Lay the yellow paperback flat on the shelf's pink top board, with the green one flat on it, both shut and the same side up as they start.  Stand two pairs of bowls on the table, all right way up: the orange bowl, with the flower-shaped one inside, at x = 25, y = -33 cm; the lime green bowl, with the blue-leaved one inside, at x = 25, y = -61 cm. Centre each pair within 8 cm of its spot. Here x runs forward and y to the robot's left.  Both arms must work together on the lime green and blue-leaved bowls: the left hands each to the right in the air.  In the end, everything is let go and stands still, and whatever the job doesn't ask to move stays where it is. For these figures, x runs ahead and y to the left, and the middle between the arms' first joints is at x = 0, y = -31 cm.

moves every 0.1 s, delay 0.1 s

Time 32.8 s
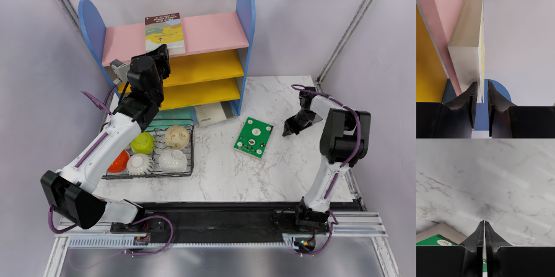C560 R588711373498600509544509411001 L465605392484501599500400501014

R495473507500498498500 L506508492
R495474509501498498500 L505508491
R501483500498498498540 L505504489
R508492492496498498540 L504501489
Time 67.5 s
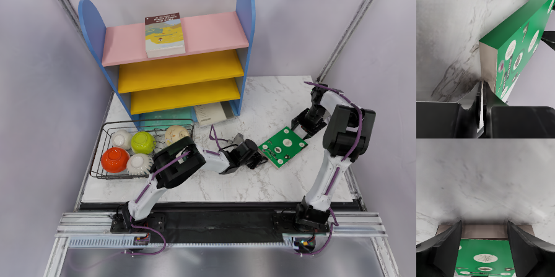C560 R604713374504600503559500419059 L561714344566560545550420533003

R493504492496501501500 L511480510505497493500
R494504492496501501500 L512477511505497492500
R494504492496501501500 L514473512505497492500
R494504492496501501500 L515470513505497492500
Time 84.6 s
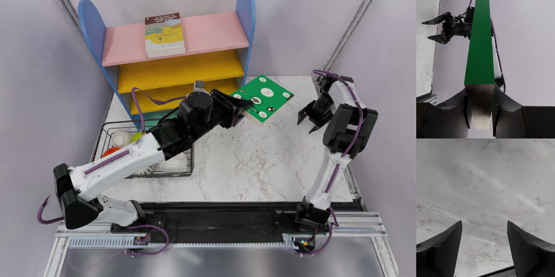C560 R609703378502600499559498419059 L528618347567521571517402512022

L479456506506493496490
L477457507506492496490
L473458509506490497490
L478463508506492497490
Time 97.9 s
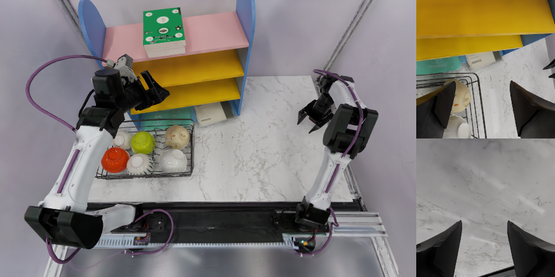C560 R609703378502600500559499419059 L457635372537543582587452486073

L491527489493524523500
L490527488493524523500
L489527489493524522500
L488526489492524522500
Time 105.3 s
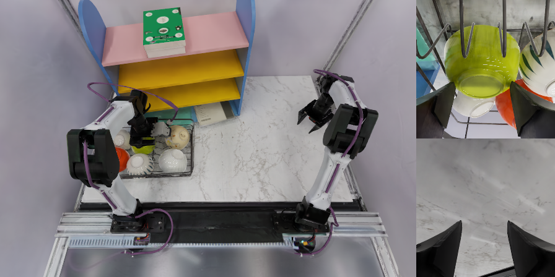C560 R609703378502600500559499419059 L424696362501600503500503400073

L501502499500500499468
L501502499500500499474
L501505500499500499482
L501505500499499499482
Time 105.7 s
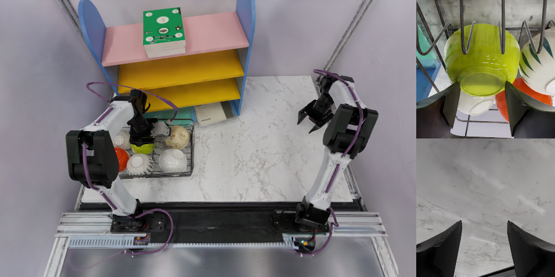C560 R609703378502600500559499419059 L424695362501600504499504400059

L501505500499500499482
R489494496505494502500 L501501499
R478488492510488504500 L501497498
R468482487515482506500 L501493497
R463474492520479506500 L501490496
R461473498523477506500 L501486495
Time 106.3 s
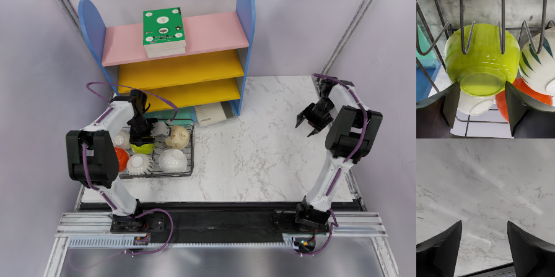C560 R604701372498600504565504424059 L424695362501600504499504400059

R460477499524476506500 L501482494
R461482497523476506500 L501476494
R461483495523476506500 L501471494
R461481496524476506480 L500457494
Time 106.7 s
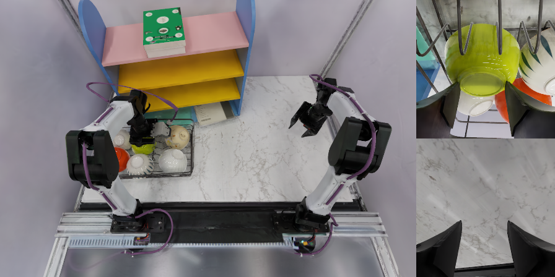C560 R593694368490597522578521441059 L425695362501600504499504400059

R461480496524476506480 L500445493
R460480496525477507485 L494439486504493497490
R460481495524477507500 L488439479507487494490
R460481494524477507500 L483437474511481491490
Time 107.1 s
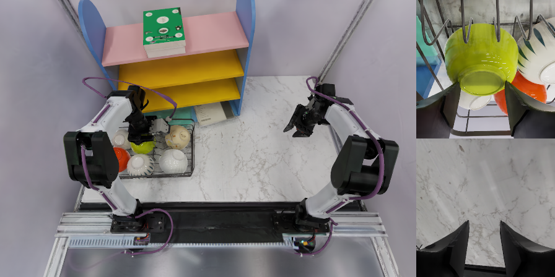C560 R581688363478589539586536465040 L425689360507600501500501400058

R460480494525476507500 L482433472514477490490
R459480494525476507500 L492441474513476487500
R459480493525476507500 L503460477507476484500
R500500500500500500500 L500500500500500500500
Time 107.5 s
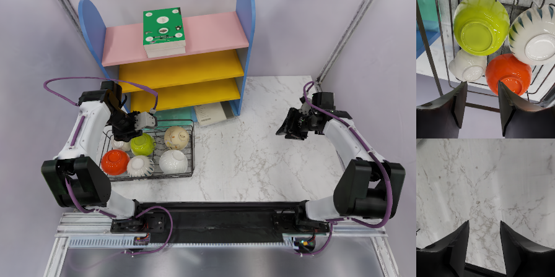C560 R572683359467580550588545487040 L420673354513598517519514403041

R500500500500500500500 L500500500500500500500
R505504503497503499500 L498501502500502503500
R499503499 L497497500
R500502499 L497495501
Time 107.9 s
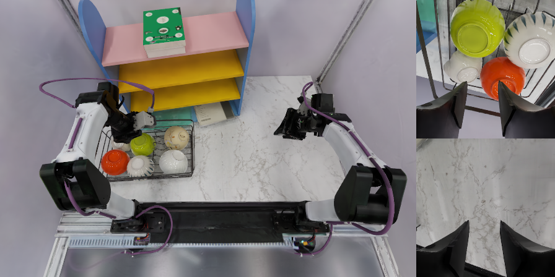C560 R571682359465579551589545491040 L420673353516597516522513403041

R500502499 L497495501
R500502499 L497495501
R500502499 L497495501
R500502499 L499500506498503505532
R500502499 L502505512496507508532
L503505512496507507524
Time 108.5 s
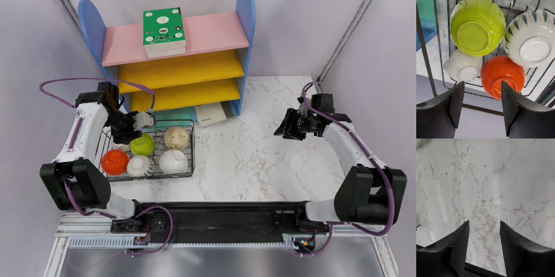C560 R571682359465579551589545491040 L420673353514598516521513403060

L505509512494508508500
L503509511494508508500
L503507512495508509500
L502505508495507507500
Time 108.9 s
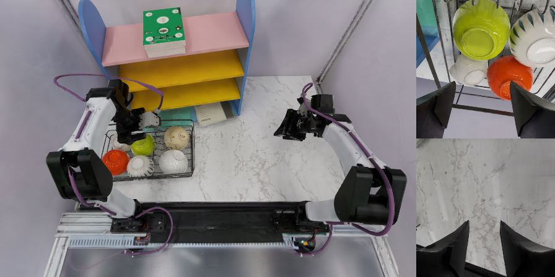C560 R571682358465579550589545491040 L422676357508599511513510401073

L501504505495506506500
L501502506496505505500
L502503506495506505500
L503506505494506505500
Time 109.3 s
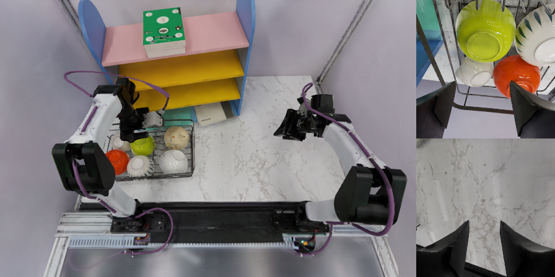C560 R571682358465579551589545491040 L423678360503600508507508401073

L503506504494506506500
L502505502495506505500
L501502500496504504500
L500500499497503502500
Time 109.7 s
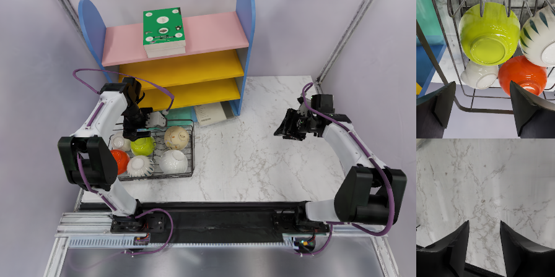C560 R571682359465579551589545491040 L424680362500600506503506400073

L499499499497502502500
L500499499497502501500
L500500498497502501500
L500501497497501501500
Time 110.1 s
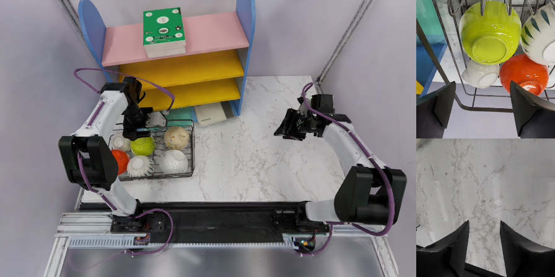C560 R571682359465579551589545491040 L423679363499600505502505400073

L501501497
L501500498
hold
hold
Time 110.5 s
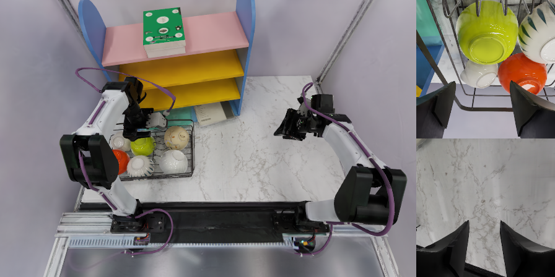C560 R571682359465579551589545491040 L424680362498600503501503400073

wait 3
L500511500
L501522499
L500522498
L501526498501500499500
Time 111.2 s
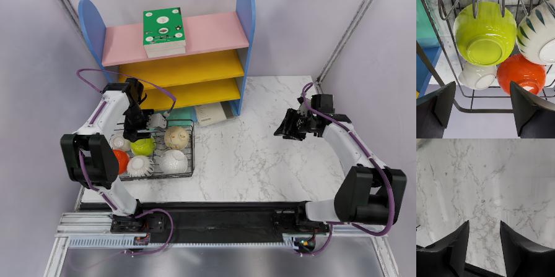C560 R571682359465579551589545491040 L423683360498600500501500400073

L501522503503500499500
L501524503503500498500
L502518503503500498500
L502516504503500498500
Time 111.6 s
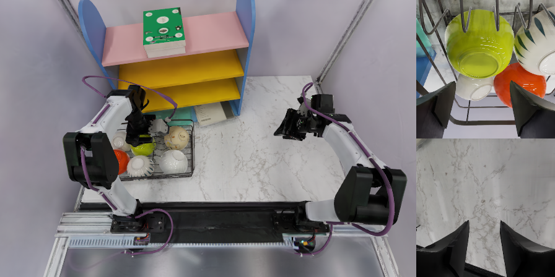C560 R571682359465579551589545491040 L423689360498600500501500400073

L502515503502500498500
L502516502
L502516501
L502517501
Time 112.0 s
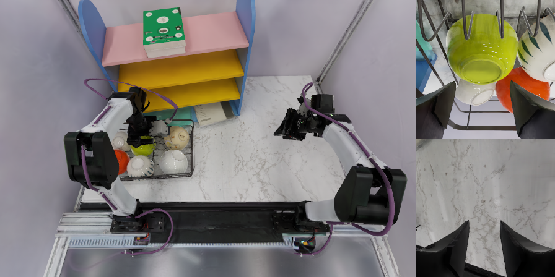C560 R571682359465579551589545491040 L424691360498600502501502400073

L502517500
L502517500
L502514500
L502511500
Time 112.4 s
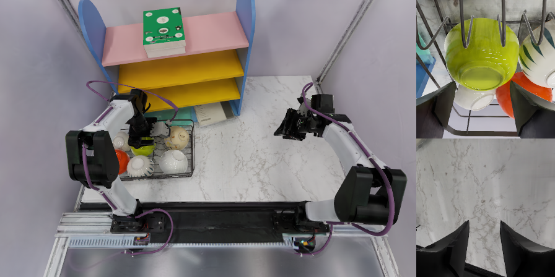C560 R571682359465579551589545491040 L424694360498600502501502400073

L502509500
L502508499
L502508499
L502508498
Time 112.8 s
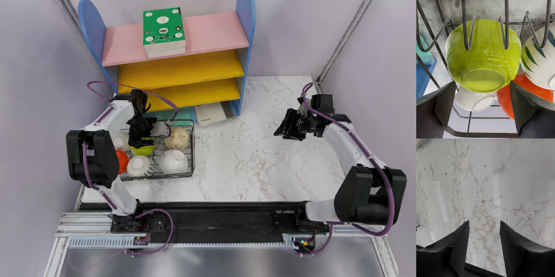C560 R571682359465579551589545491040 L424694361498600502501502400073

L502507499
L501504500
L500502501
hold
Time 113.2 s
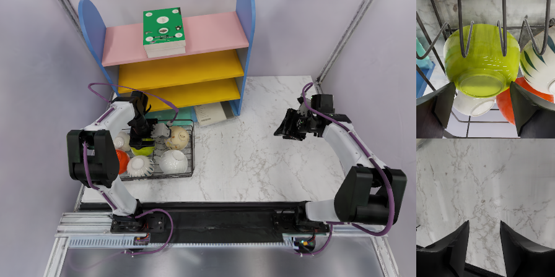C560 R571682359465579551589545491040 L424696360499600502501502400073

hold
hold
L501501500500500500468
L501501500500500500468
L501499500500500500473
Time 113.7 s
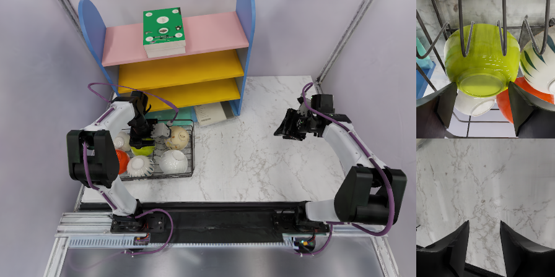C560 R571682359465579551589545491040 L424695361499600503500503400059

L500501499500500500483
L500502499500500500483
L500502499500500500483
L500499500496500499490
L500496500492500499490
L500492500488500499490
L501490499487500499490
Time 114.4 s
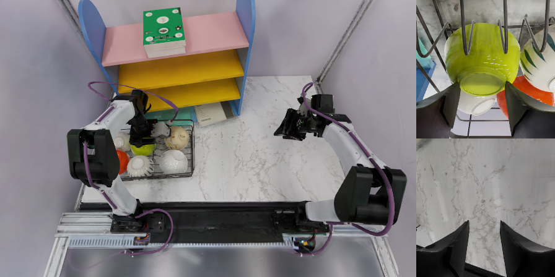C560 R571682359465579551589545491040 L424695361499600499500499400059

L501488498488500499490
L501486497490500499490
L500481497494499499490
L500477498496499500490
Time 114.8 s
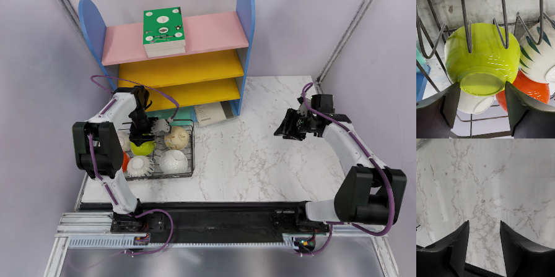C560 R571682359465579551589545491040 L425693361500599489500489401059

L500473496499499500490
L500469495
L499472495
L499475496
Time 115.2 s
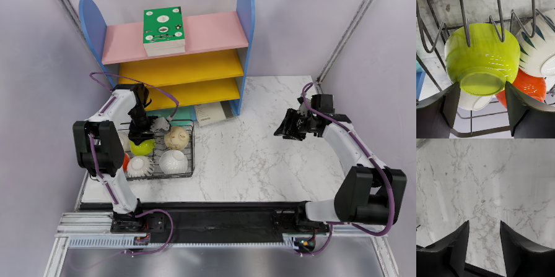C560 R571682359465579551589545491040 L425691361500599486499486401059

L499477497
L499478497
L499479497
L499479497
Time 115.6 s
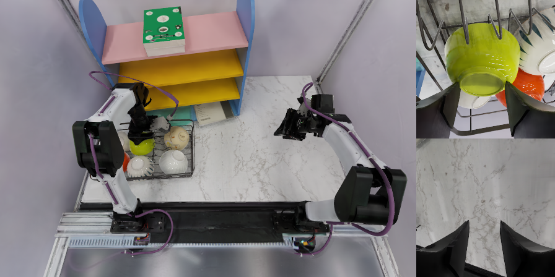C560 R571682359465579551589545491040 L425690360501599485499485401059

L499481498
L498485498
L498490498
L498496497
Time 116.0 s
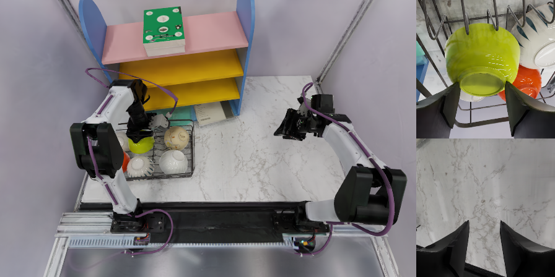C560 R571682359465579551589545491040 L425685360501599488499488401059

L499501498
L499503500
L499503500
L499503500
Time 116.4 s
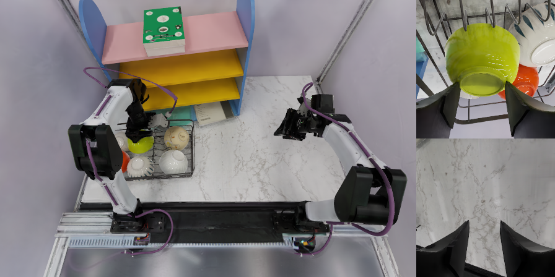C560 R571682359465579551589545491040 L425684360501599488500488401059

L499503500
L499503500
L499503500
L499503500
L499503500
L499503500
R490496496505495502500 L500489496506500500490
R480491491511490503500 L501475492512500501490
R479490491511489503500 L501472491513500501490
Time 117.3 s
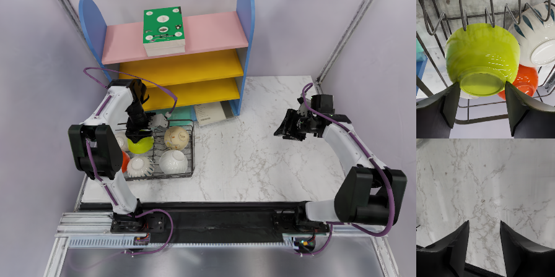C560 R570682358465578551589546491040 L425684359501599488500488401059

R471483492516484505500 L495466489517494497490
R468481495519481505500 L490471488517488493490
R463482490521479506500 L489479485515483490490
R460480488523477506500 L491481486514480487490
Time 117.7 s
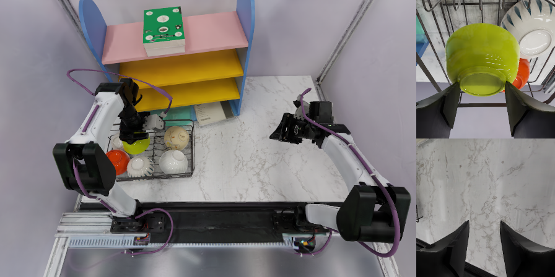C560 R562679353455569556587549510040 L421674352503600502509502400059

R460476489525477507500 L502480492514480484490
R461475490525477507500 L510480495514480482490
R461476489525477507500 L519480498512480480490
R461476488525476507500 L524480500511479479490
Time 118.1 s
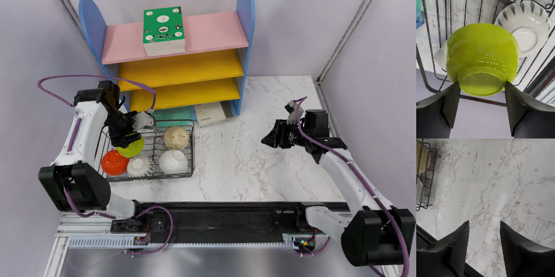C560 R552674348440554559579549536040 L420668347513598514530510405059

R462476487525476507500 L531479503509480477490
R462475486525476507500 L534479504507480475490
R463474485526477507500 L538478506506480474490
R463474483526477507500 L541476507505480473490
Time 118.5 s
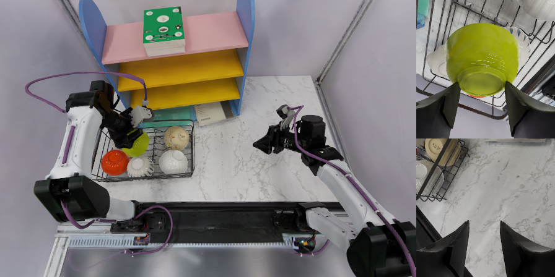C560 R542669342426539555567544560040 L427665345526594521549506413059

R464473482526477507500 L545474509505482471490
R464473482526477507500 L547472511505483470490
R465473481526477507500 L550471513504485469490
R466474480526478507500 L552471515503486469490
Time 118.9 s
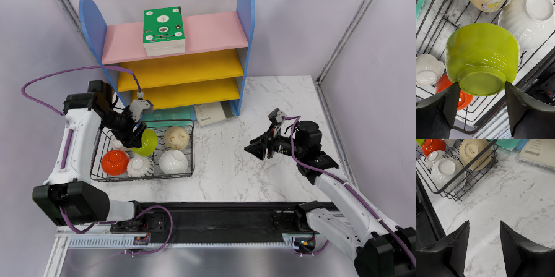C560 R532664337414524544550533580040 L436661344540588525566491425059

R467474479527478507500 L553472515502488468490
R468473478527479507500 L553473516502489468490
R468474477527479507500 L553474514501490467490
R469474477527479508500 L553476512499492466490
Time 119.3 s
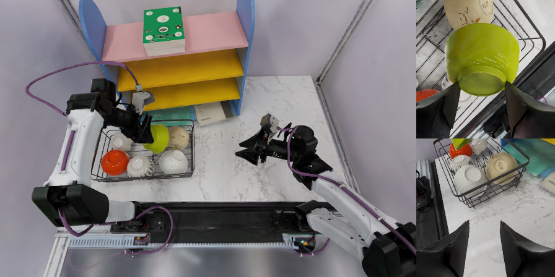C560 R523659331406512532534519592040 L446658345553580527571475435059

R478482484520485506500 L552478511497494465490
R487489492514491504500 L552478511497495465490
R494493498509496502500 L550478510496496465490
R496496499506497501500 L550477509495498465490
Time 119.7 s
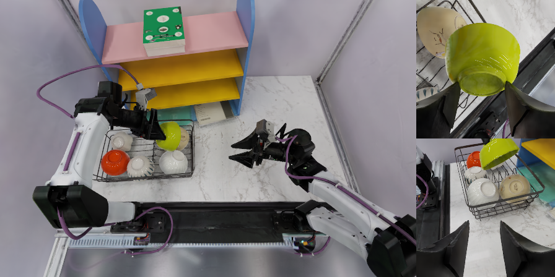C560 R517654326402502520520505598040 L457657345568568527570452446059

R497499499504497500500 L548476508495499465490
R497500499503498500500 L546475507495500465490
R497500499 L544476504494502466490
R498500499 L543474503493504466490
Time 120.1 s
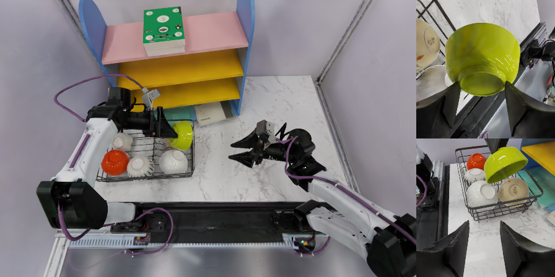C560 R517653326402501518518501598040 L469659346582552525558428462059

L541473501493506467490
L540474499492507467490
L538476498490508468490
L537478496489510469490
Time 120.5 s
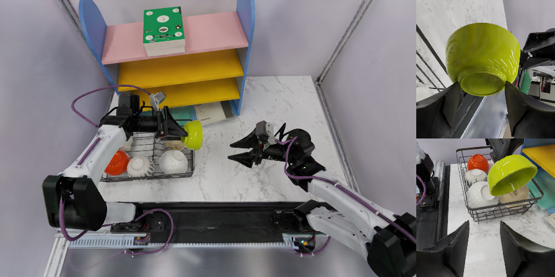C560 R516653326402501518518500598040 L479660345591535520540411476059

L536477496489511471490
L532478495490512474490
L526478495493512479490
L521477494497511482490
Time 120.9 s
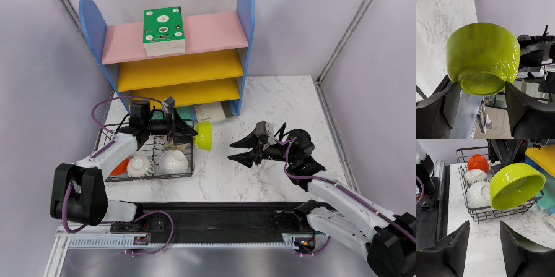C560 R516653326402501518518500598040 L489660345597519513520402494059

L517478494500511485490
L515482492501510488490
L513485491502510490490
L512487491502509491490
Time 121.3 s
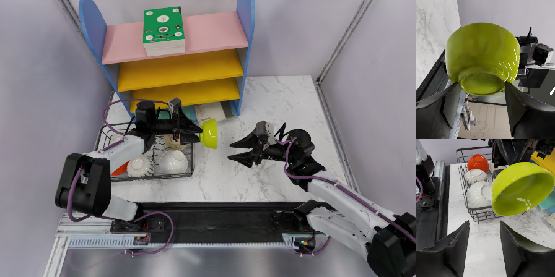C560 R516653326402501518518500598040 L493657345599511509511401501059

L511489491502508491490
L511491491502508492490
L508492492503507493490
L505491493505506494490
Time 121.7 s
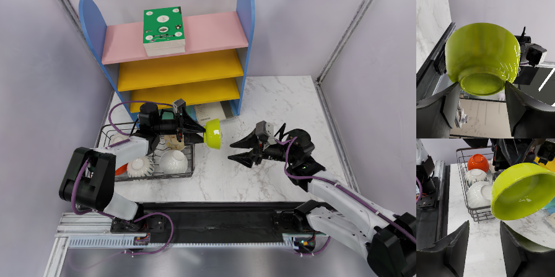C560 R516653326402501518518500598040 L496657344600507506506400506059

L502491493507506495490
L501492493507505496490
L501494493507505497490
L501495493507505497490
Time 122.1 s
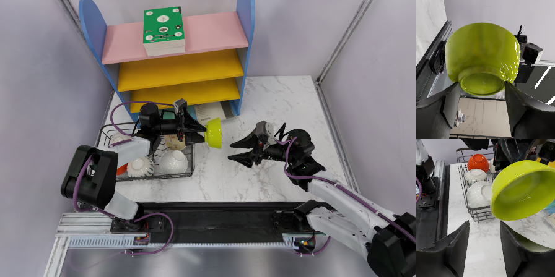C560 R516653326402501518518500598040 L496656344600504505504400506059

L501496494507505498490
L501497496506503498490
L501497498505502499490
L500497500504500499490
